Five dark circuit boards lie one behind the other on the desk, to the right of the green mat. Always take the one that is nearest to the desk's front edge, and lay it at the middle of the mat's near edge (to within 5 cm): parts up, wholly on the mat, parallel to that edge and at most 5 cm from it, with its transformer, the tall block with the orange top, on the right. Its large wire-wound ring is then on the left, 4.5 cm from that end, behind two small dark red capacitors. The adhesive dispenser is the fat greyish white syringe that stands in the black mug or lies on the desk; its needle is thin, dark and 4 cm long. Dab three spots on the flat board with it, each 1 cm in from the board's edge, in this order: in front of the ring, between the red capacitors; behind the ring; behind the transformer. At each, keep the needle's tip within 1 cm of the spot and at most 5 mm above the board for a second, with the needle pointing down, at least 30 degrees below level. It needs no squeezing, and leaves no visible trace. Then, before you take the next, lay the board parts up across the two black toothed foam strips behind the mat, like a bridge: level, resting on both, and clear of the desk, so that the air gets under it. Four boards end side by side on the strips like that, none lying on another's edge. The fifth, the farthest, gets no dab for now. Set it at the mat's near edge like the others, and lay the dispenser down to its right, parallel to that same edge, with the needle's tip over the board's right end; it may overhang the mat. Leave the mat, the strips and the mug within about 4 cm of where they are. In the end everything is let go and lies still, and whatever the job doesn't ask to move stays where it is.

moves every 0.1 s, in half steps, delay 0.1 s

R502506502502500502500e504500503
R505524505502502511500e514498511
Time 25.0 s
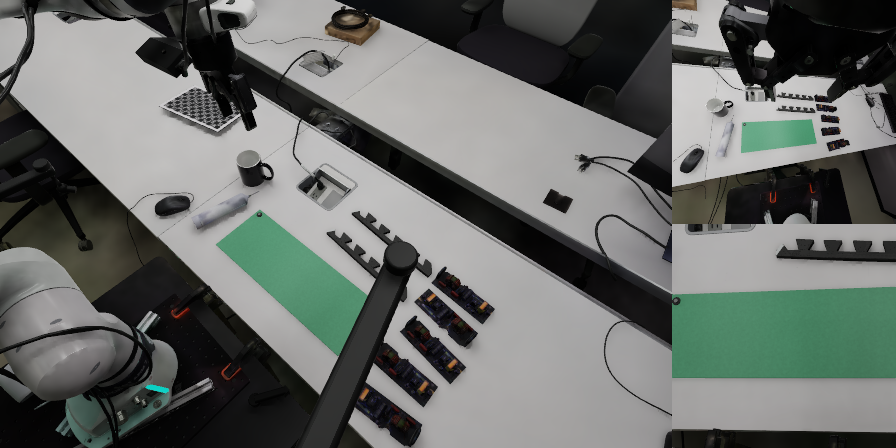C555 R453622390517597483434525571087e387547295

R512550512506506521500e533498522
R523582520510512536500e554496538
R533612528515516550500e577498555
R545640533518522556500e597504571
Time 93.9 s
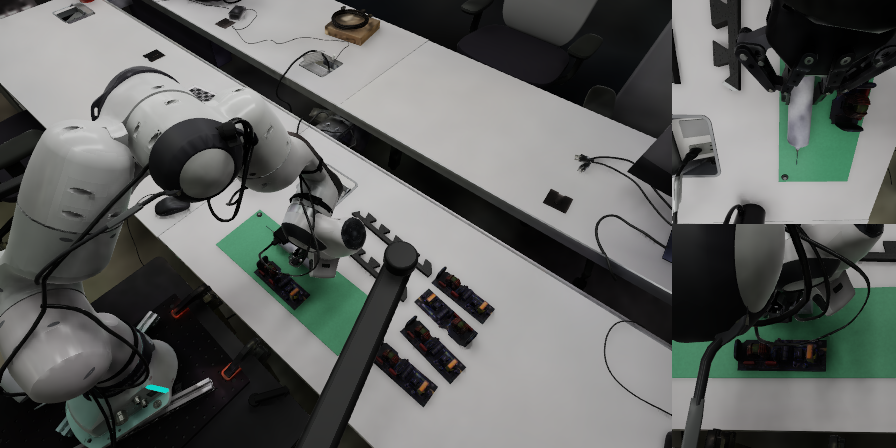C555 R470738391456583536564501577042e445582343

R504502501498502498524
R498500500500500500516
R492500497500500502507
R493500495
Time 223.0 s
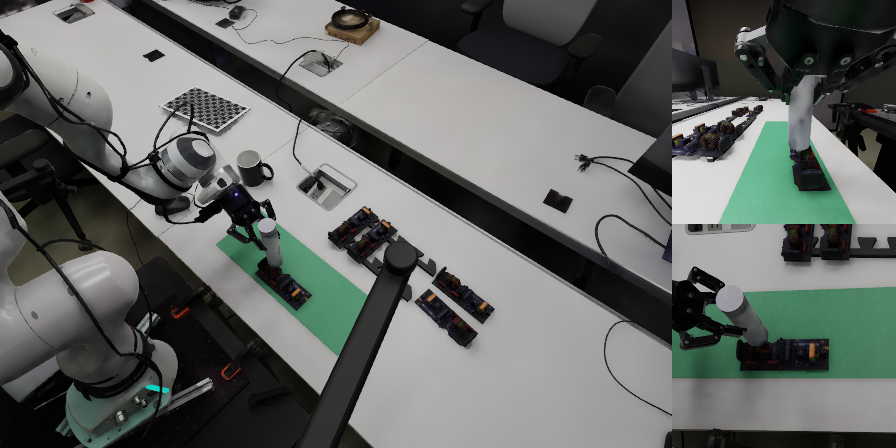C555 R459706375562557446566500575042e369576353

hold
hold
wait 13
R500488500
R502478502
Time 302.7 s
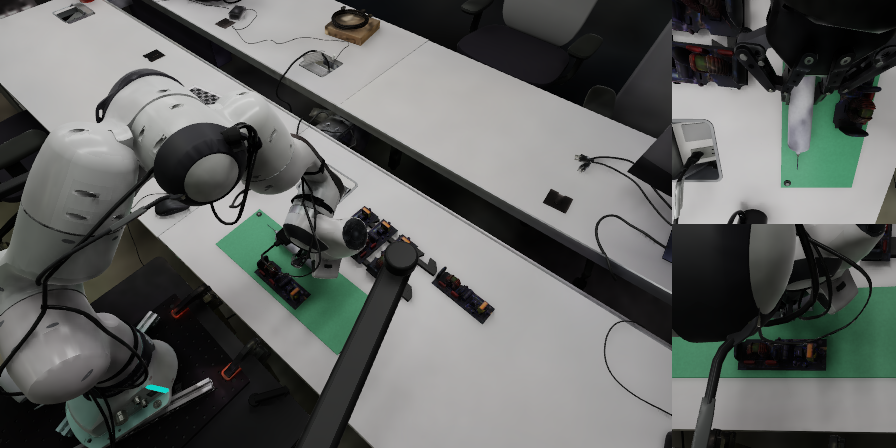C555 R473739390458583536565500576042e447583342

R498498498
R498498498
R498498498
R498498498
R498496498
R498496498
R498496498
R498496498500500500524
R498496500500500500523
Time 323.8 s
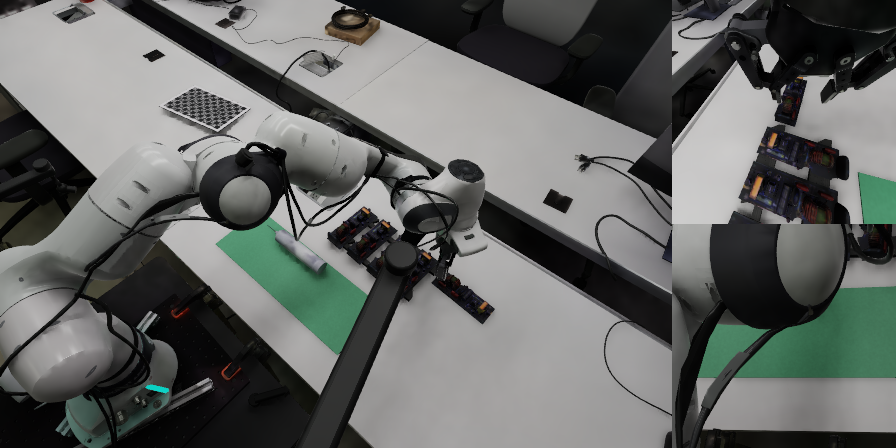C555 R573719368512599491548502588070e458608345

R535516510496532491500
R533514508496532491500
R531514508495528493500
R529516507495528493500
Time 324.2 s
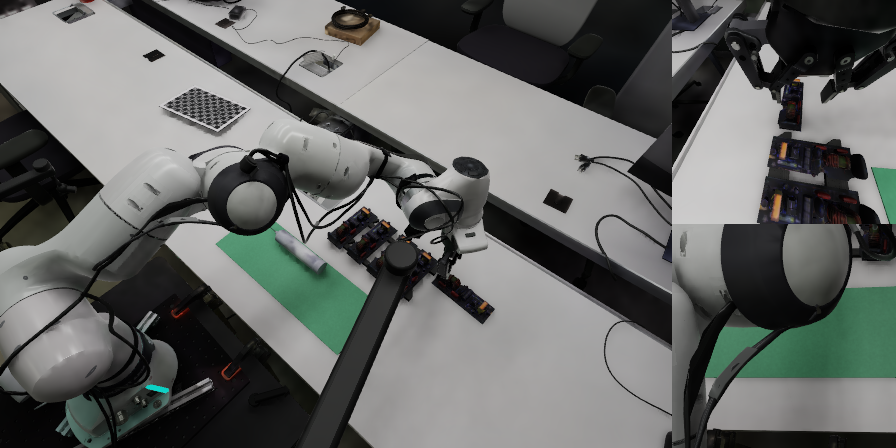C555 R576720368513598488561501579070e460613345

R530518505497528493500
R528518505497522493500
R524518504497516493500
R518516503497510495500
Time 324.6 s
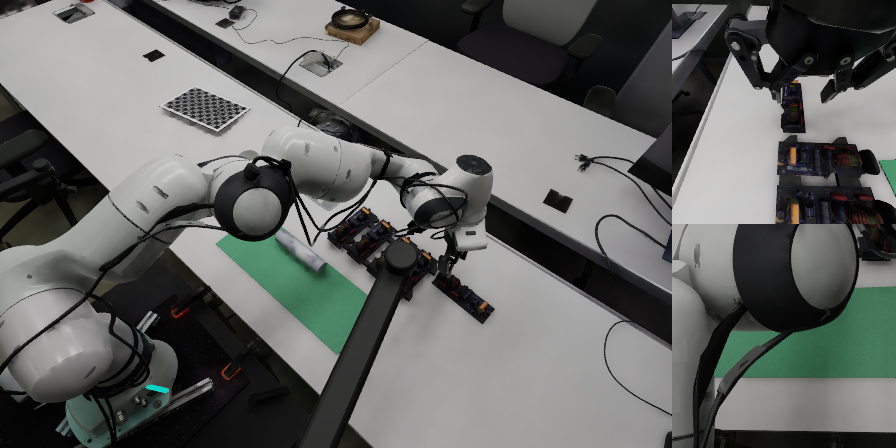C555 R578720368513598486569501572070e461617345

R513514504499506496500
R511512504499504496500
R512510502499504496500
R510508502
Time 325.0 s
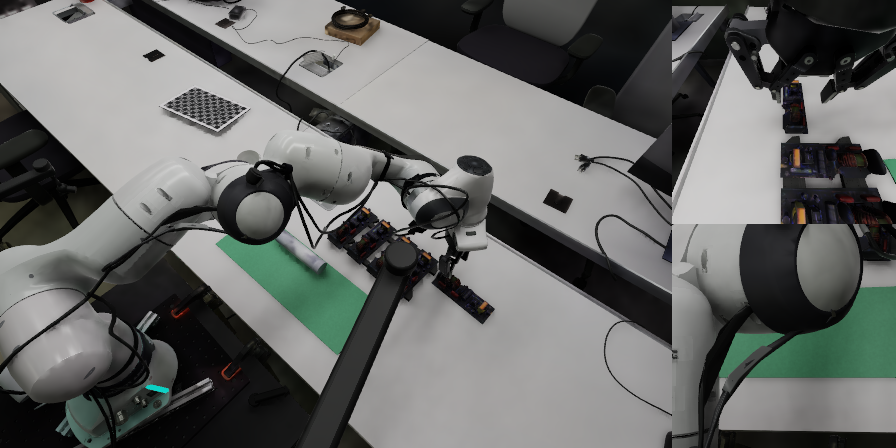C555 R579721369514598486570501571070e462619344

R508506501
R504504501
hold
hold
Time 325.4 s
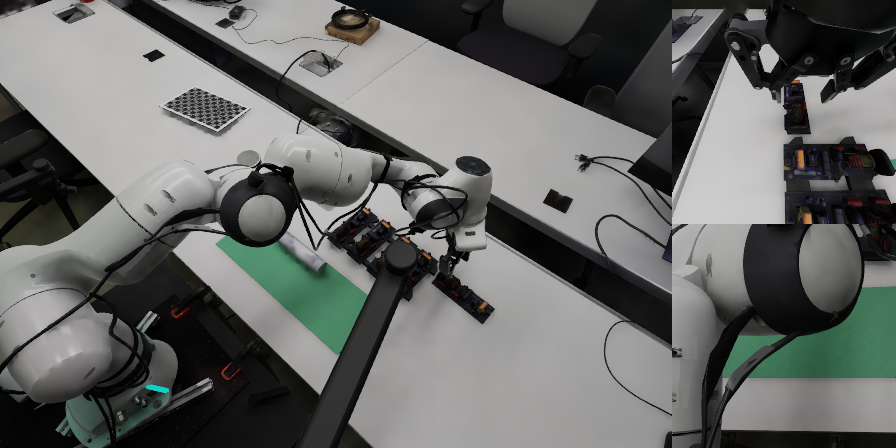C555 R580722369515598485571500570070e462621344

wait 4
R503522496
R505540493
R505542493
R507548495
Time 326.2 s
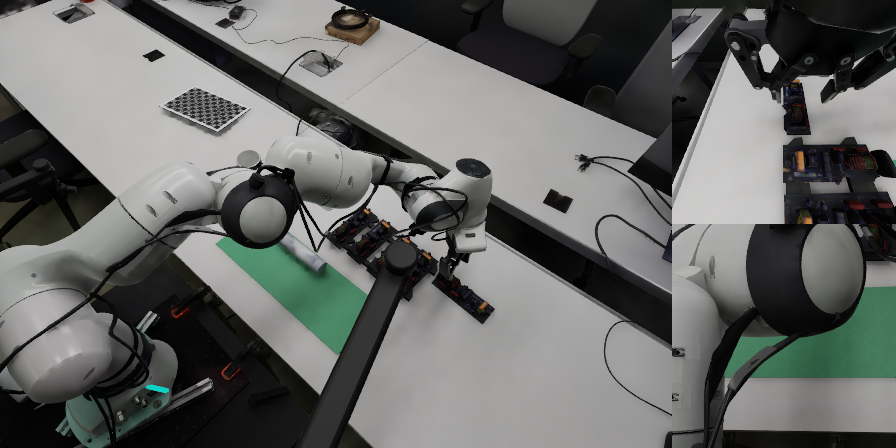C555 R580724368514598484572501570070e462622344

R510546500
R511542504
R511532506
R511526506
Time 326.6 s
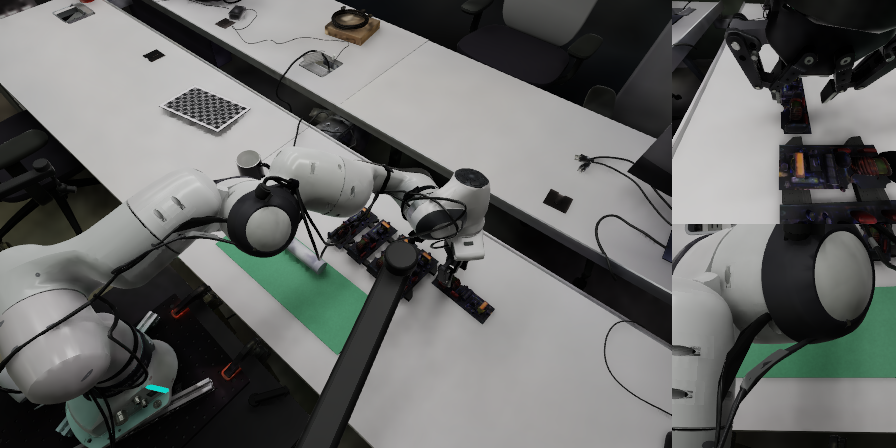C555 R580730366514598483571502570070e464627343

R511524506
R511522506
R511524506
R511524506
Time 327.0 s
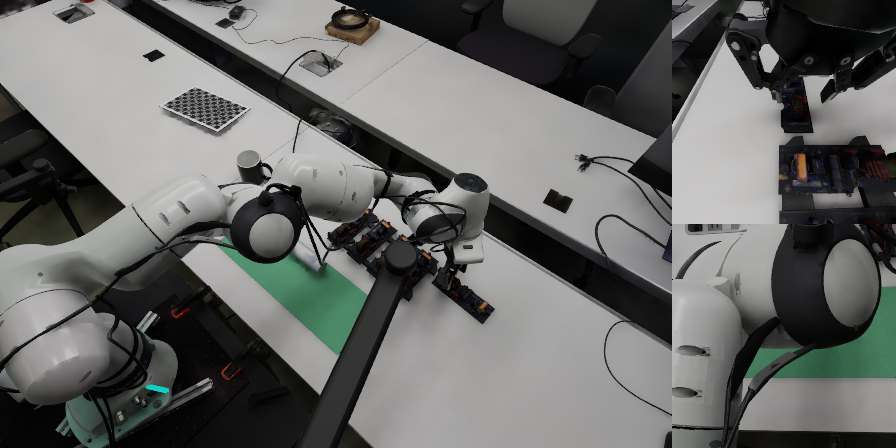C555 R581733366514598483571502570070e464630342

R511524506
R509518508
R509512508
R506508509
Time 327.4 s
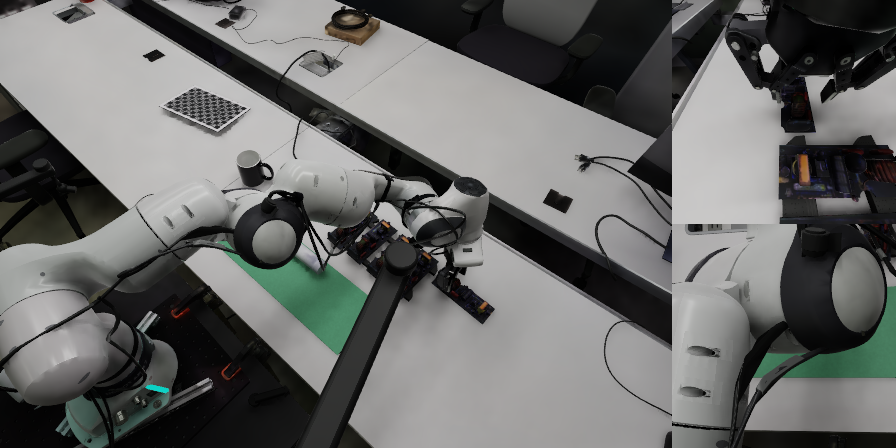C555 R581735365514598483571502570070e465632341

R506506509
R507504507502502498460
R505506507502502498460
R505506505502500498460
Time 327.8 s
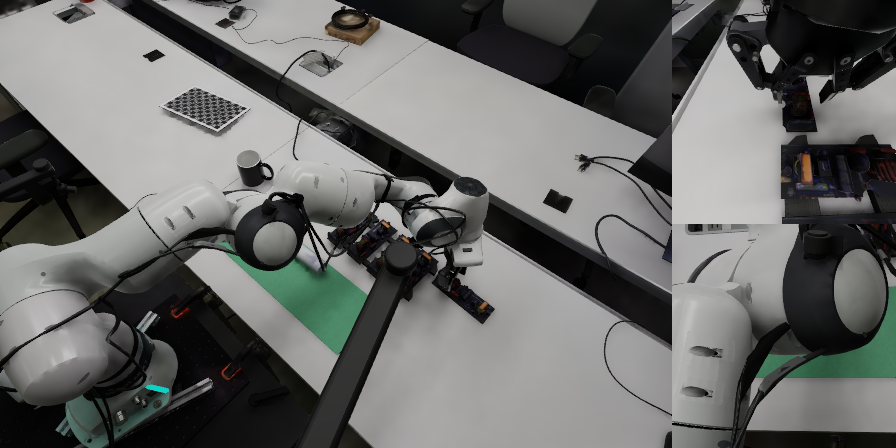C555 R582736366514598484572501570061e465633340

R504504501500500498460
R502502500500500498460
R502500500500500500464
R500498500500500500474
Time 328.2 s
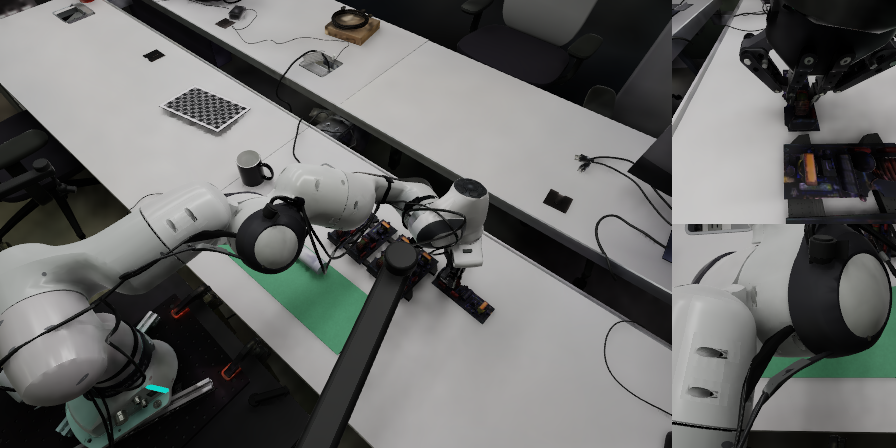C555 R582736366514598485572500569025e465634340

R500500500498500500478
R500500500498500500477
R500500500498500500477
hold
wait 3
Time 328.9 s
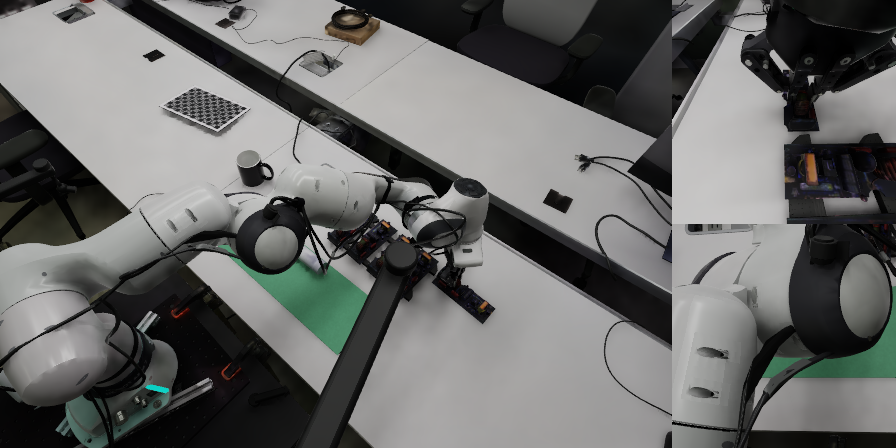C555 R582736366515598485572500570023e465634340

hold
hold
hold
hold
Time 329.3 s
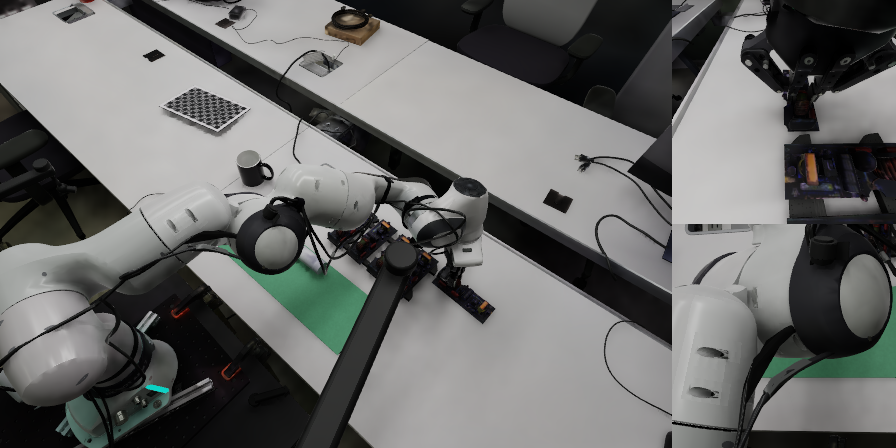C555 R582736366515598484572500569023e465633340

R497474495
R495448493
R486408489
R477372484
R442366481
R409376483499496504490
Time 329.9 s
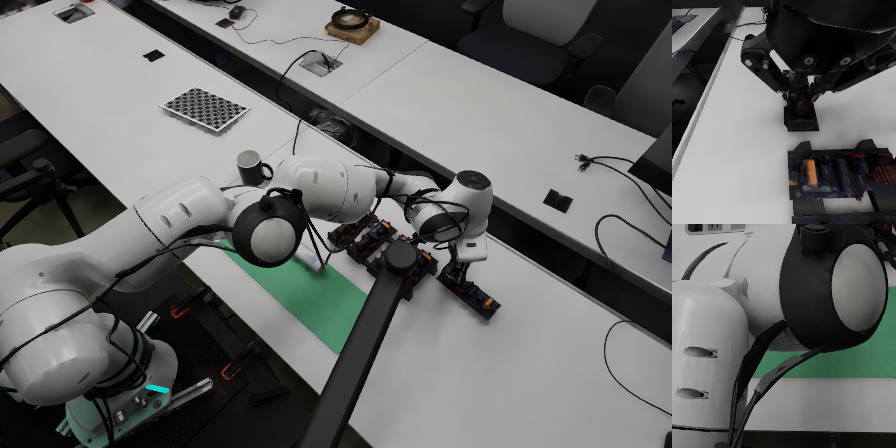C555 R584728366517597484573498569023e464628341

R379414486501494506490
R356448486501494508490
R347472482499494508490
R372482477499494506490
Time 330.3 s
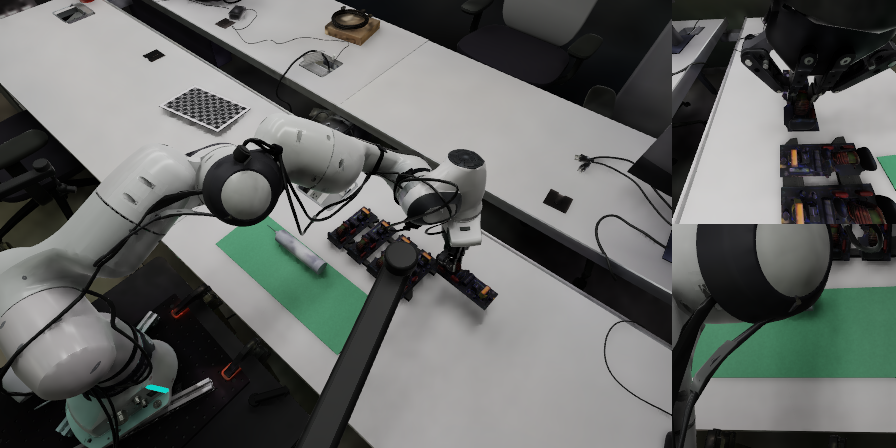C555 R575716368517597485572498569023e457611348

R374484475501494506490
R374480475501494504490
R368478478501494504490
R388474480503496505490
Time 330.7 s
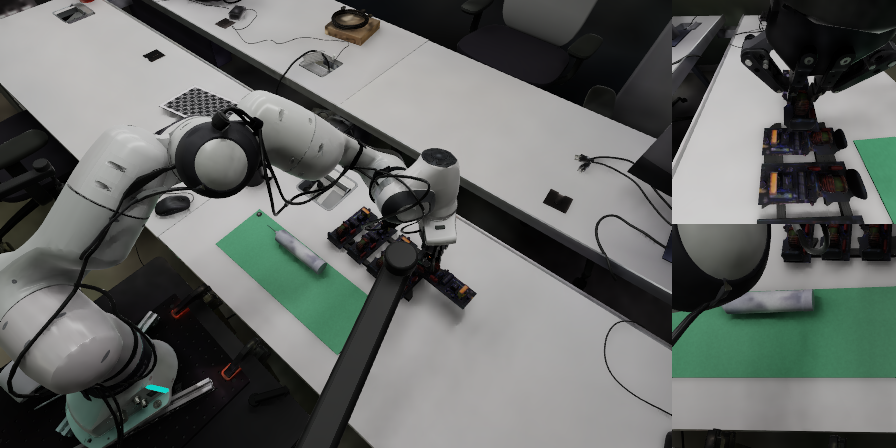C555 R562717368517597483572500570023e448601353

R383474483503496505490
R379474482503496505490
R369476482504496503490
R384476481504496503490
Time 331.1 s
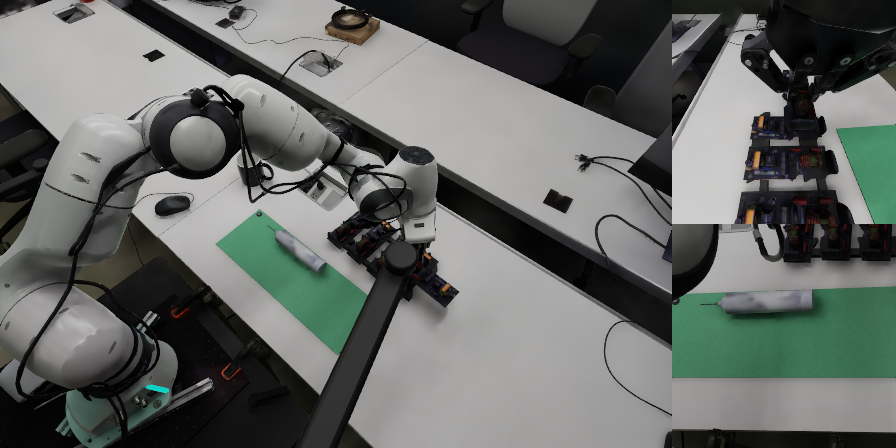C555 R551717369516597483571500571023e441594355

R377478482504496503490
R373478481506498503490
R365478481506498503490
R386478481505500505490
